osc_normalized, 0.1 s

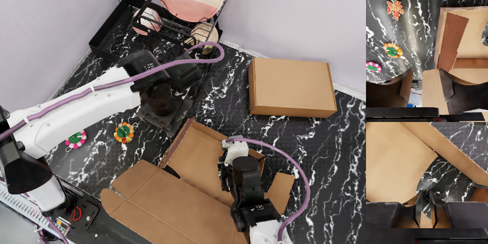R 309 -82 20, 54 40 -74, 60 -80 0, 15. L 308 134 150, 13 0 -99, -5 -100 -1, 58. Camera 146 -20 750, 31 17 -94, 45 -89 -1

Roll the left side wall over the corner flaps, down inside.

[-0.002, 0.000, 0.000, 0.000, 0.000, 0.000, 0.64, 0.004, -0.051, -0.023, 0.000, 0.000, 0.000, -0.34]
